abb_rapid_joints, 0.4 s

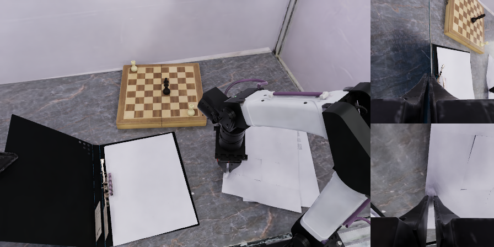R joints 26 93 56 -47 11 43, 246 -194 45, 18 -12 -98, -32 -95 5, 9. L joints 27 59 35 -9 43 -21, 301 316 180, 85 -33 -40, 0 -76 65, 2. Camera -116 14 717, 62 -15 -77, -22 -98 1
T_ROB_R: MoveAbsJ [25.6,92.5,56.1,-46.7,10.8,43.2], vmax, fine, tool0;
T_ROB_R: g_MoveTo 8.7;
T_ROB_L: MoveAbsJ [26.7,58.7,35.5,-9.5,42.8,-20.7], vmax, fine, tool0;
T_ROB_L: g_MoveTo 1.6;

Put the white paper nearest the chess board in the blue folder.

T_ROB_R: MoveAbsJ [49.2,88.2,54.5,-48.2,12.2,54.4], vmax, fine, tool0;
T_ROB_R: g_MoveTo 0.0;
T_ROB_L: g_MoveTo 0.0;
